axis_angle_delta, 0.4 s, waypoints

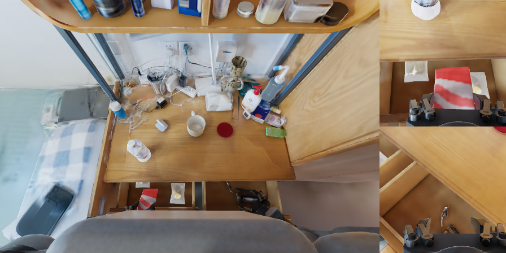R 122 -244 29, 43 23 -87, 65 -75 13, 69. L 91 169 45, 41 -18 -89, -7 -98 16, 67. Camera 113 -7 834, 38 0 -93, 1 -100 0

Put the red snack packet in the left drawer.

right position: 0.0 0.0 0.0; rotation: 0.18 -0.69 -0.70 0.1; gripper: 7.0
left position: 7.2 -1.5 -12.9; rotation: 0.89 0.24 0.38 8.0; gripper: 6.2
